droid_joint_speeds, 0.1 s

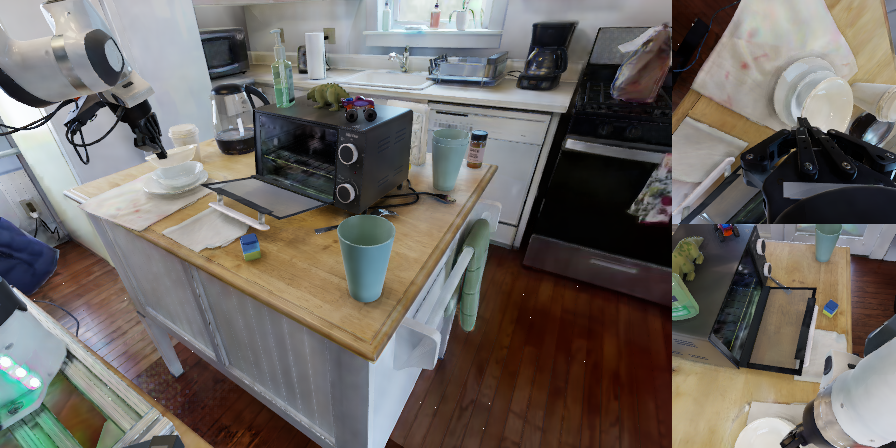R joints -7 4 34 -147 -21 169 97, 464 259 123, 31 12 -94, 72 62 31, 3. Camera 12 -551 413, 71 46 -54, 52 -85 -4

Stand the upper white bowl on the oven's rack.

[0.32, -0.30, -0.34, 0.01, 1.72, -0.39, -1.59, 1.00]
